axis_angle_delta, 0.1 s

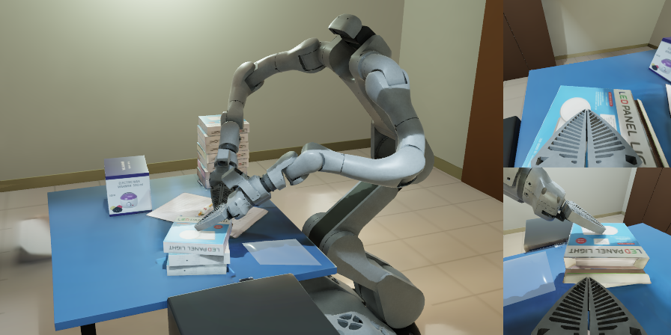R 507 80 101, 37 74 -56, 90 -43 1, 0. L 605 205 126, 77 -28 -57, -34 -94 0, 0. Camera 970 1691 872, -32 -88 -34, -94 34 0

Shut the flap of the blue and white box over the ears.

right position: 0.9 -1.3 -2.8; rotation: 0.98 0.18 -0.03 1.3
left position: -0.1 -0.1 -0.2; rotation: -0.09 0.96 -0.27 0.3
